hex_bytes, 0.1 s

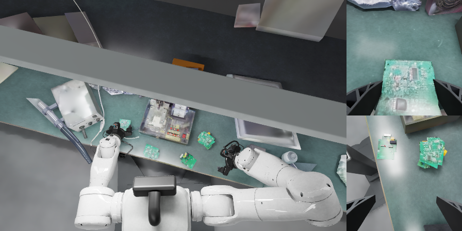R 270 1156 145, -26 95 16, 52 0 86, 89. L -290 1322 372, 11 73 68, 99 -8 -8, 76. Camera 1344, 1 95 31, 100 -1 0

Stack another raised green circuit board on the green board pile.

8008008008008008000008128017E57F67FB7F9517
